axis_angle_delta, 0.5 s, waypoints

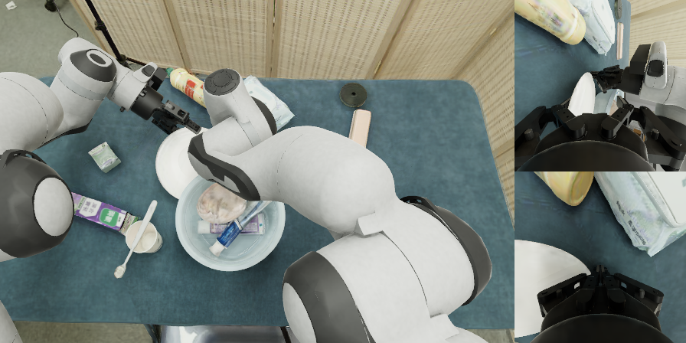R 616 85 20, 3 -4 -100, 19 -98 4, 1. L 617 202 101, -28 -80 -52, -16 -50 85, 85. Camera 234 -8 851, 37 4 -93, 11 -99 0

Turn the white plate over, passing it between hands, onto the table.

right position: -0.7 0.2 -1.8; rotation: 0.51 0.82 -0.28 1.6; gripper: 0.0
left position: -1.1 0.6 -0.4; rotation: 0.05 -0.05 -1.00 16.2; gripper: 8.5
